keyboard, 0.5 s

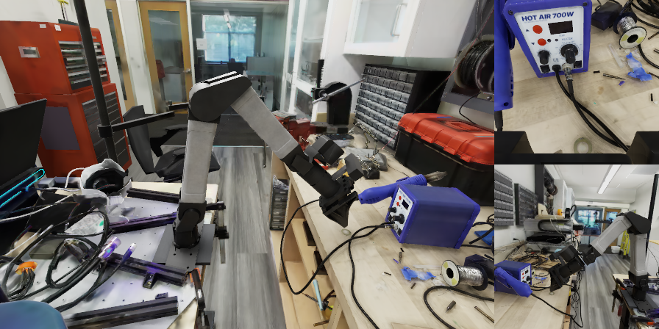R 279 428 536, 77 61 -18, -24 3 -97, 37. Camera 467, 1 44 90, 100 -3 0

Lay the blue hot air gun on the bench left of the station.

> d5 f12 s1 j1 x1
